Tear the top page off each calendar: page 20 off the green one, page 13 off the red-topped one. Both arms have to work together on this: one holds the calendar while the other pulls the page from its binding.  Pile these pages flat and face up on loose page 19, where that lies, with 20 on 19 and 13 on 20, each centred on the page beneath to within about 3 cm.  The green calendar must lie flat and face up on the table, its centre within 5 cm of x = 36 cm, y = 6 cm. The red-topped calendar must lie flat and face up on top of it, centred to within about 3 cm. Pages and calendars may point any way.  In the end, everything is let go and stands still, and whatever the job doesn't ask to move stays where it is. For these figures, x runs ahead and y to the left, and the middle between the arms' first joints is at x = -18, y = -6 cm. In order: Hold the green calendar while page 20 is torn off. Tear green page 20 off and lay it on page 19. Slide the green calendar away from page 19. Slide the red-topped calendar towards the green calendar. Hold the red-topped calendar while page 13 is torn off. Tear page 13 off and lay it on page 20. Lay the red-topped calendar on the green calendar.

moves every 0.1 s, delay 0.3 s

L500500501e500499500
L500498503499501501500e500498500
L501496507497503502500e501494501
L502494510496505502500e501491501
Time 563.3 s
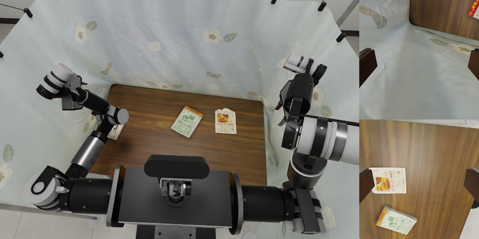C563 R611711363498600499495499400074e567610300 L390712395501583555500555417074e430719368

L503493513495506503500e502489501
L503492516494507504500e502488501
L505490518493508504500e502485501
L506489521492509505500e503483501
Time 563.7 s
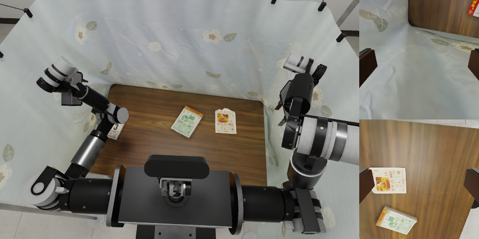C563 R611711363498600499495499400074e567610300 L391709399502586550493550414074e431716368

L508489523492511506500e503481501
L510489523491513506500e504480500
L512489524491514507500e504478500
L515489526491515508500e504478499
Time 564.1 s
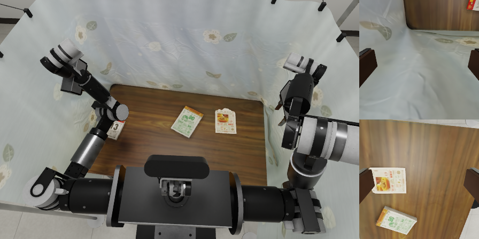C563 R611711363498600499495499400074e567610300 L393705408501592540477539411074e432709369

L518489526490516508500e503476499
L520490524490517508500e503475498
L523491523491518508500e504475497
L526492522491519509500e504474496
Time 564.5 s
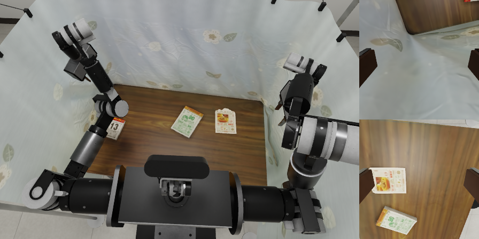C563 R611711363498600499495499400074e567610300 L400701419497596527453522414074e433700368

L528493520491519509500e504474496
L529494518491520509500e503474495
L531495515491520509500e504474494
L533497511491520510500e504474493
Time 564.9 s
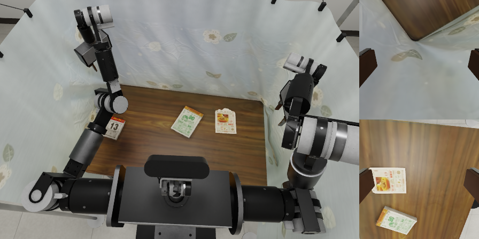C563 R611711363498600499495499400074e567610300 L411698428490598515429504429074e435689367

L533498508492521510500e504476493
L533499505492521509500e504477493
L533501502492520509500e503477492
L531502499493519509500e504479492
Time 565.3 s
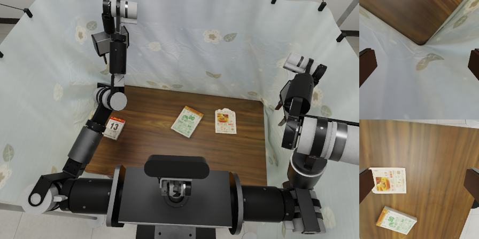C563 R611711363498600499495499400074e567610300 L425697433478597508412484455074e436679364

L529503497494518508500e504481492
L528504495494517508500e503482492
L527504492494516508500e502483492
L522504491495515507500e503485492
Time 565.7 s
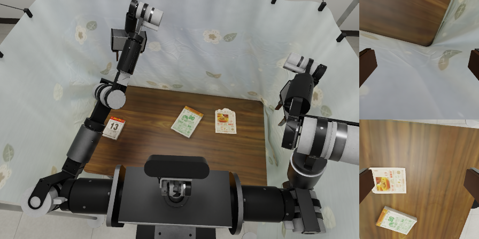C563 R611711363498600499495499400074e567610300 L438698432467594506406469484074e438670361

L518504492495513507500e504488493
L519508491495512505500e500483493
L513504492496510505500e503483492
L507501494498507505500e508491492
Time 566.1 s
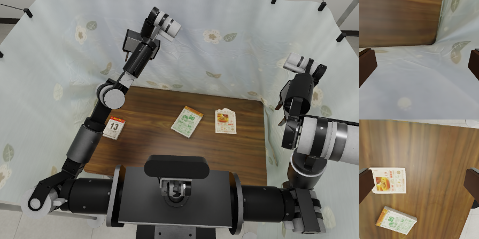C563 R611711363498600499495499400074e567610300 L448700428458591507410458508074e439664358

L506501496499505503500e505495495
L504501497499503501500e504499497
Le505503499
Le505504499
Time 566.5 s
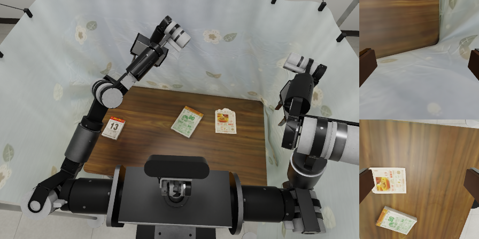C563 R611711363498600499495499400074e567610300 L453701426454588509414453520074e438659356

Le506504499
Le506505499
Le506505499
Le506505499
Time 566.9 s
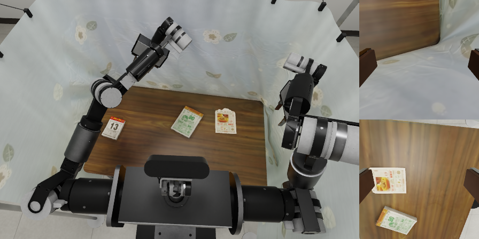C563 R611711363498600499495499400074e567610300 L453702425454588509414453521074e438658356

L502505503e504507501
L508518508502499498500e503511503
L518537514504498494500e496511507
L526553517504498491500e496517510
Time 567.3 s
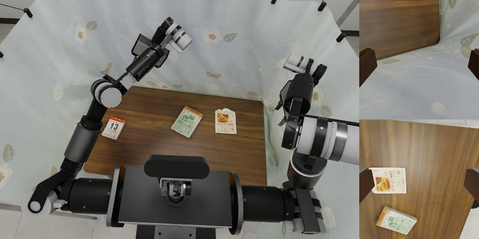C563 R611711363498600499495499400074e567610300 L453702426454588509414453521074e438660356

L535566517504497489500e498525511
L544576513503495486500e498529512
L552581506502493483500e495530513
L558581497501492480500e491528513
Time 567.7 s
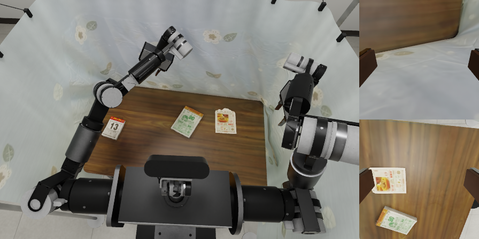C563 R611711363498600499495499400074e567610300 L465723433465593514408464515074e437666360

L561578489499491479500e489528513
L561570482497490479500e492530510
L559560476496490480500e492528509
L553548474495490482500e493526507
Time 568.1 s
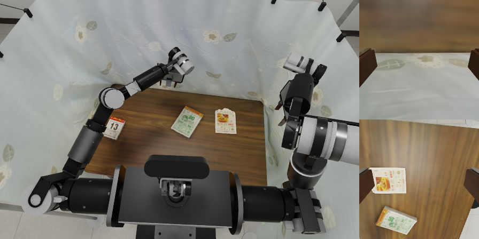C563 R611711363498600499495499400074e567610300 L490757432492599513400492502074e435679365

L545536475495491485500e495523505
L534524479495493489500e496517503
L519514487497496493500e498510502
L507505495499499497500e498503501
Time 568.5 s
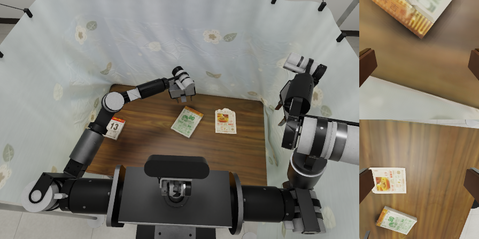C563 R611711363498600499495499400074e567610300 L513778421518598507403519486074e432689368

hold
hold
hold
hold
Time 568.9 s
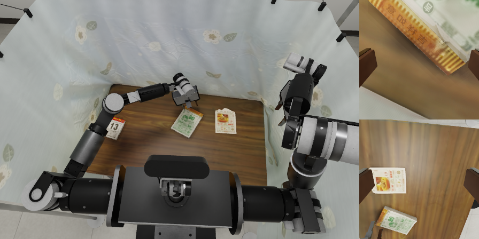C563 R611711363498600499495499400074e567610300 L518781418524597504405524482074e431692369

R499502502e500500501
R494506508502502501500e500501502
R488512516504506502500e500501503
R482518523506508502500e501502506
R475523528507510503500e501502507
R469527531508513505500e502503510
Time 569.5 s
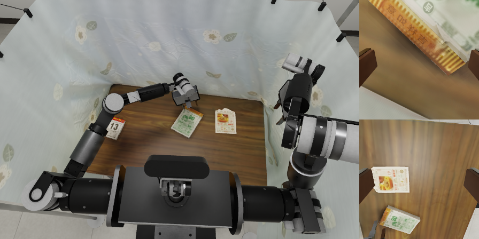C563 R609714367497600502491502400074e567611301 L518781418524597504405524482074e431692369

R464530533508516507500e503503511
R460531532508518509500e503504513
R456531531509521511500e503504513
R454531528508524513500e504505513
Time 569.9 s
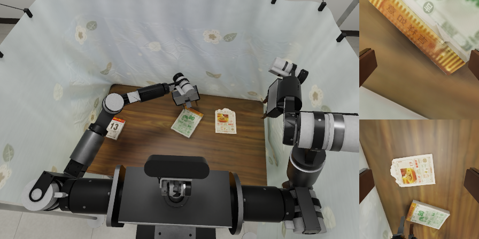C563 R597725382493598516471513405074e568612304 L518781418524597504405524482074e431692369

R454530524506526514500e504505515
R455529520505527515500e504506516
R457527515504529516500e505506515
R462526509502530516500e505506515
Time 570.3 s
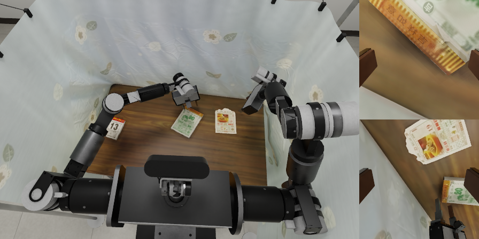C563 R578738396484593534436517425075e569614310 L518781418524597504405524482074e431692369

R467524503501530516500e505506515
R472523498501531516500e505506515
R478521494500530515500e505506514
R483519490498529514500e505506514
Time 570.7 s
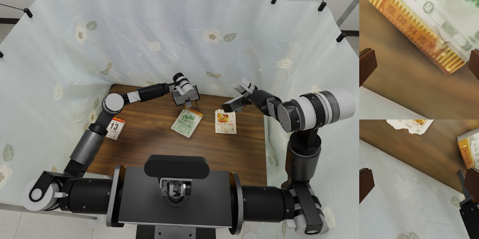C563 R562748402482586548407501463075e572616316 L518781418524597504405524482074e431692369

R488517487498528513500e505506513
R491516485498524510500e508505513
R496513484498522509500e506505511
R498510485499519507500e504504508
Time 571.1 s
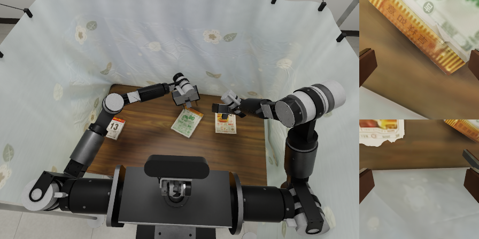C563 R554756399488582556402480508075e574619321 L518781418524597504405524482074e431692369

R499509487499514505500e503504507
R500507490498510504500e502503505
R500503493499506502500e501501502
R500501498e501500501
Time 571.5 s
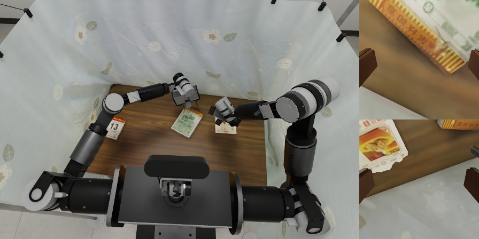C563 R553761393495582557412470536075e576621325 L518781418524597504405524482074e431692369

hold
hold
hold
hold
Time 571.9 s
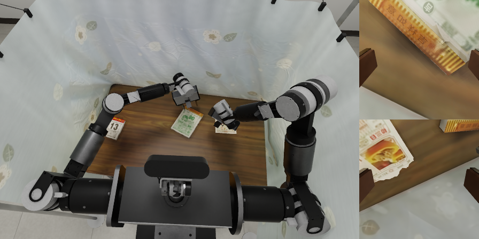C563 R553762392497582556414469541075e576621326 L518781418524597504405524482074e431692369

R500500500500502501500e501500501
R500501502500506503500e500501502
R499502504499512506500e499503503
R500503506499519509500e498505505
R500505507499524511500e497506507
R499507506499528513500e496508509
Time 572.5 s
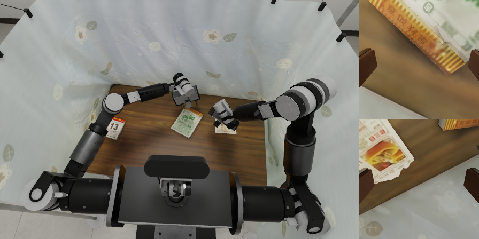C563 R553762393498583556420465549075e576622327 L518781418524597504405524482074e431692369

R499508506499533516500e496509509
R498510505498536517500e496510510
R497512503498539518500e495511511
R496514500498542519500e495512511
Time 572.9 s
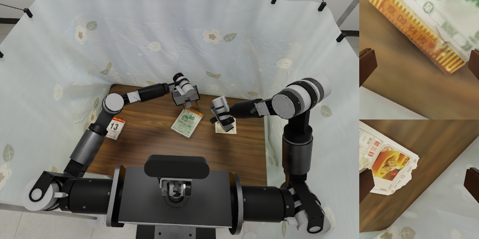C563 R553764396505583555456452576075e575625330 L518781418524597504405524482074e431692369

R493515497497543519500e495513511
R490515494496544518500e495514511
R487516492496545518500e494514511
R484516489496546518500e494515511
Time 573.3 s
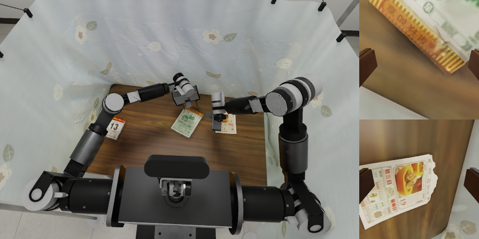C563 R552770396513587547524451584075e573630335 L518781418524597504405524482074e431692369

R481516487495545517500e495515511
R477515486494544516500e494515510
R475513485493542514500e494514509
R473511485493539512500e495514509
